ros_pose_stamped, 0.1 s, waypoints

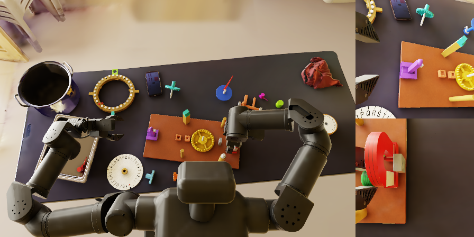R 344 -176 53, 0 -1 -100, -99 13 0, 27. L 399 344 182, 34 -44 -83, -93 -1 -37, 59. Camera -47 52 1351, 39 2 -92, 1 -100 -2
right_pose: {position: {x: 0.3444, y: -0.1764, z: 0.0526}, orientation: {x: 0.660, y: -0.751, z: 0.003, w: 0.003}}
right_gripper: {position: 0.0267}
left_pose: {position: {x: 0.3993, y: 0.3441, z: 0.1824}, orientation: {x: 0.650, y: -0.703, z: 0.287, w: 0.026}}
left_gripper: {position: 0.0591}

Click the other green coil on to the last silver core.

right_pose: {position: {x: 0.3424, y: -0.1923, z: 0.0526}, orientation: {x: 0.663, y: -0.749, z: 0.003, w: 0.000}}
right_gripper: {position: 0.0000}
left_pose: {position: {x: 0.3999, y: 0.3434, z: 0.1831}, orientation: {x: 0.650, y: -0.703, z: 0.288, w: 0.024}}
left_gripper: {position: 0.0598}
